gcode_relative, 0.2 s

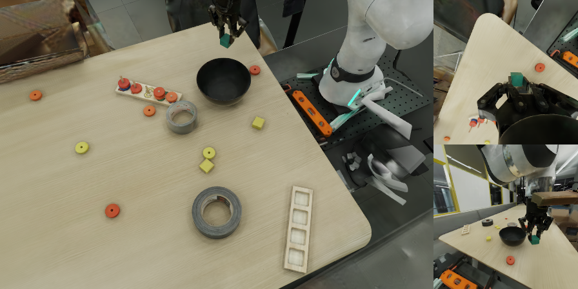R 318 -242 101, 0 0 -100, -54 84 0, 31. Camera 627 436 795, -17 -43 -89, -93 38 0

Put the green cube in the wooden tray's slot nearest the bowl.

G91 G1 X1.0 Y28.4 Z6.8 A0.1 B-0.1 C1.2 S0.0
